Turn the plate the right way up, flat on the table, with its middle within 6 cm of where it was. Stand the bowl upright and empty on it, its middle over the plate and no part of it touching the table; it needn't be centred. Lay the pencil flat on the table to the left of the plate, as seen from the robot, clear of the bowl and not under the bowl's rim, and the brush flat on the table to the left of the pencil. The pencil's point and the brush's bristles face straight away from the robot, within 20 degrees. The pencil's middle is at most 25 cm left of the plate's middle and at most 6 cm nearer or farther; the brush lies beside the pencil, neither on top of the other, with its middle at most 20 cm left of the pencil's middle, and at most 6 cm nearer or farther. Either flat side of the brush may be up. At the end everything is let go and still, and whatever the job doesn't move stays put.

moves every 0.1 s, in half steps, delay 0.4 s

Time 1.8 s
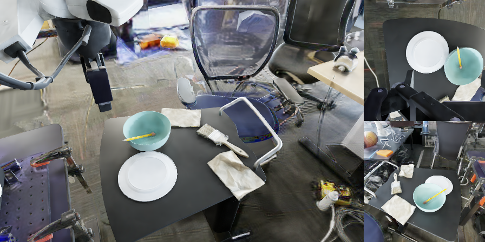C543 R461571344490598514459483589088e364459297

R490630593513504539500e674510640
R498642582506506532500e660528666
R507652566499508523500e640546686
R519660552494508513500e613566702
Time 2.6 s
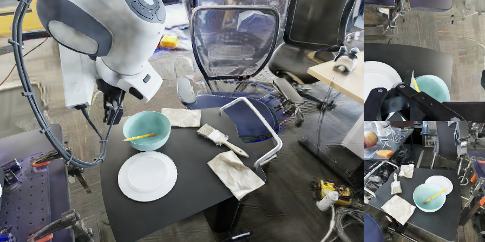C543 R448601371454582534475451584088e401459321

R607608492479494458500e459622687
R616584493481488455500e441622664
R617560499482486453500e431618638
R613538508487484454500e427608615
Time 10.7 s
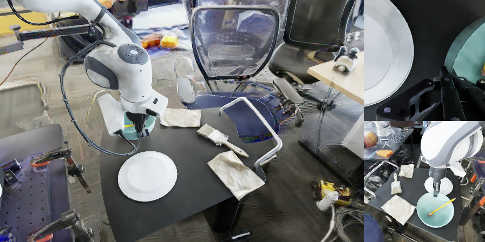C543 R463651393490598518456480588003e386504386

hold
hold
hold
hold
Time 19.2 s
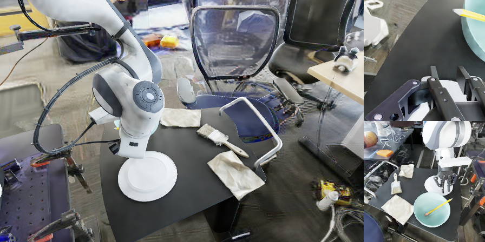C543 R453651379466587534569499572030e402503382

R500538496495496497500
R502540497495496497500
R504542498495494497500
R507546497495494497500
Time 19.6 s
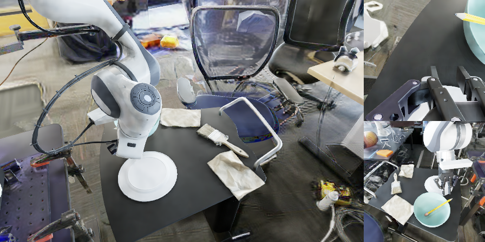C543 R451653380465587535570500571030e402503383

R508548495495494497500
R509544494495494497500
R510544492496496495500
R512544493498496496500
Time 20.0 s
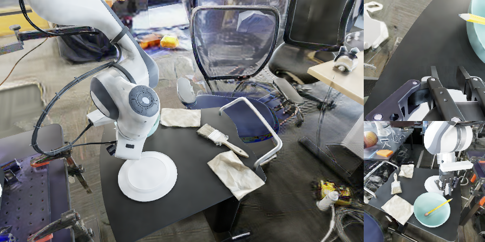C543 R450654380465587535570500571030e402504383

R512540493498496496500
R510542492498494496500
R512544493498494496500
R512540493498494496500
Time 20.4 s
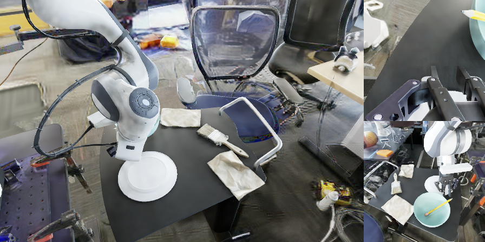C543 R450657381465587534570500571030e402507384

R510542492499494497500
R510544492
R510542492
R510544492
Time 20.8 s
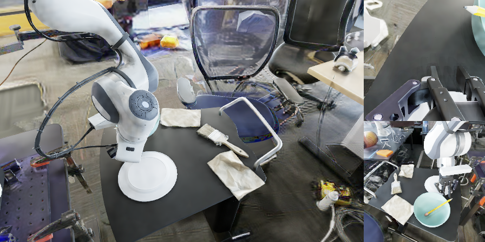C543 R450659381466588534570500571030e402508385

R510544492
R509542494
R500500500500500500500
hold
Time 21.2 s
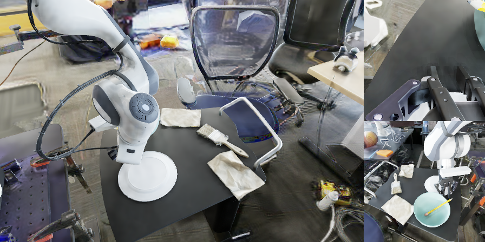C543 R450661381466588534570500571030e402510386

hold
hold
hold
R509502487
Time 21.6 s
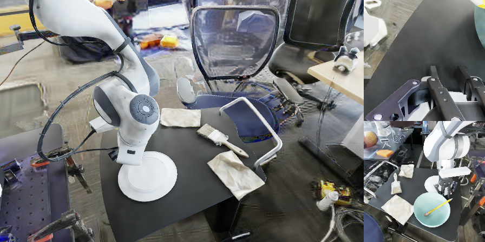C543 R450662381466588534570500571030e403511386

R518504479
R529508469
R535512460
R539518454
R540522452
R543526454501494503500
R543530454501492503500
R545530453499492502500
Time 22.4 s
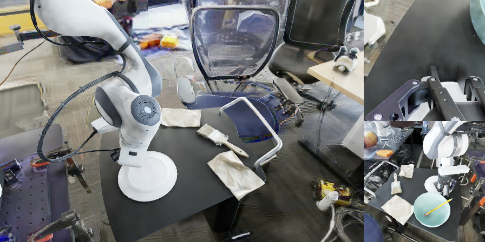C543 R453661378468588534572499570030e405511385

R544532450499492502500
R544534445496492502500
R544534443496490502500
R545538441494490501500
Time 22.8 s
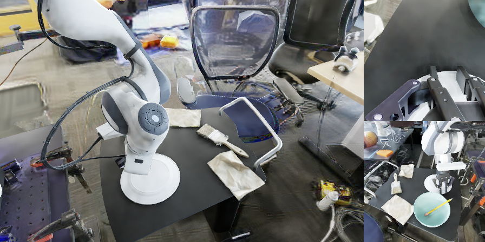C543 R459661373468587536573498569030e410512384

R543544440494490501500
R544540438494490501500e546558494
R550542432494488501500
R552540429494490501500
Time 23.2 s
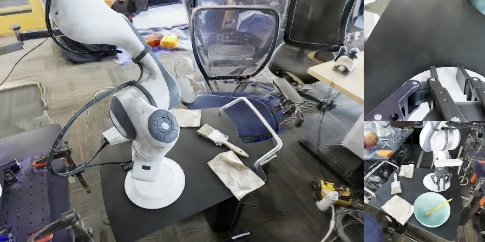C543 R464660369468587537573498568030e415514382

R547544430494490501500
R543548433494490501500
R539550435493490503500
R528548445492488502500
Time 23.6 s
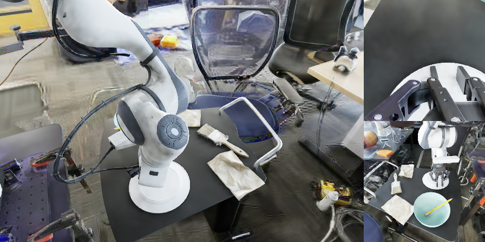C543 R470660364468587538573498568030e419515381

R526550445492488502500
R522550447492488502500
R522550447492490502500
R521548449492490502500
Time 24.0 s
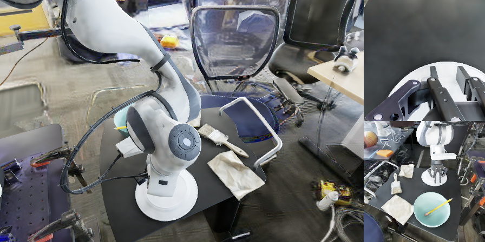C543 R476660359468587539574497568030e424518379

R518548450492490502500
R518548450492490502500
R518546450492490502500
R518544450492488502500
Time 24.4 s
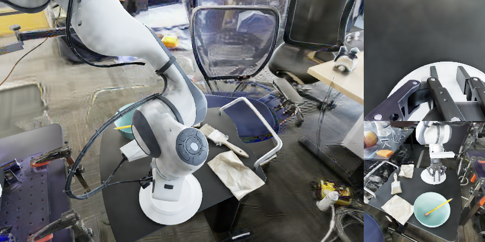C543 R479660357468586539573497568030e427519378

R513542454492488502500
R508542458492490502500
R504538464492490502500
R500536467492490502500
